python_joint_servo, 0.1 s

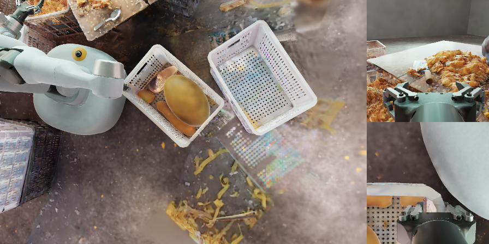R joints -103 -6 -9 125 -57 -4 -29, 68 -345 233, -1 6 -100, 45 89 5, 35. L joints 105 -79 -33 -128 -9 14 4, 416 201 438, 95 -15 -28, -15 -99 0, 102. Camera -41 -905 1438, -1 14 -99, 26 -96 -14
right.servo_j([-1.803, -0.100, -0.156, 2.182, -0.992, -0.064, -0.502])
right.gripper.move(0.035)
left.servo_j([1.827, -1.380, -0.568, -2.239, -0.165, 0.240, 0.071])
left.gripper.move(0.102)

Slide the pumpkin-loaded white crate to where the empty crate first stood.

right.servo_j([-1.823, -0.119, -0.198, 2.170, -1.003, -0.066, -0.522])
right.gripper.move(0.031)
